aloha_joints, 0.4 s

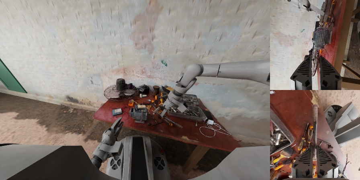R joints 20 -65 -110 -113 -79 66 8, 228 -210 85, 18 18 -97, -69 72 1, 15. L joints 130 46 22 -127 57 19 28, 156 130 91, 95 -31 0, -6 -17 -98, 36. Base. Camera -244 23 561, 89 0 -46, 1 -100 0
[2.262, 0.800, 0.378, -2.225, 0.995, 0.339, 0.483, 0.30, 0.353, -1.130, -1.922, -1.974, -1.373, 1.155, 0.144, 0.13, 0.000, 0.000, 0.000]

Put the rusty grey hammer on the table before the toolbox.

[2.262, 0.800, 0.378, -2.225, 0.995, 0.339, 0.483, 0.30, 0.357, -1.142, -1.923, -1.980, -1.318, 1.145, 0.209, 0.00, 0.000, 0.000, 0.000]
